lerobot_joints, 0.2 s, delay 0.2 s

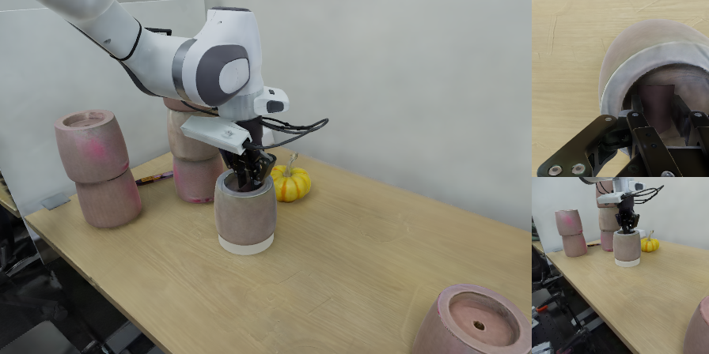R joints -3 4 6 -127 -1 137 4, 556 28 155, 7 -1 -100, 2 100 -1, 31. Camera 76 -368 556, 69 50 -52, 59 -81 0
{"j1.pos": -2.5, "j2.pos": 4.5, "j3.pos": 5.8, "j4.pos": -127.1, "j5.pos": -1.2, "j6.pos": 136.8, "j7.pos": 4.4, "grip.pos": 36}

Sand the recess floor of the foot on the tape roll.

{"j1.pos": -0.7, "j2.pos": 4.6, "j3.pos": 7.0, "j4.pos": -128.5, "j5.pos": -0.9, "j6.pos": 138.3, "j7.pos": 6.3, "grip.pos": 0}
